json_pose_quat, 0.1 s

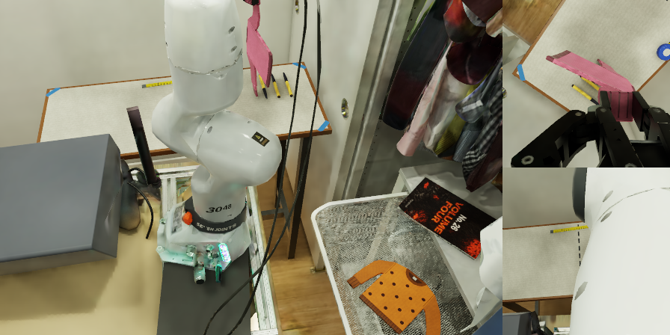R 539 -83 334, -1 1 -100, 70 72 0, 27. Camera -564 -47 932, 65 -2 -76, -3 -100 0
{"arm": {"position": [0.539, -0.083, 0.334], "rotation": [0.005, -0.377, -0.926, -0.001], "gripper": 0.027}}

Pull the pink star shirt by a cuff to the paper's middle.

{"arm": {"position": [0.543, -0.054, 0.314], "rotation": [0.001, -0.377, -0.926, -0.002], "gripper": 0.000}}
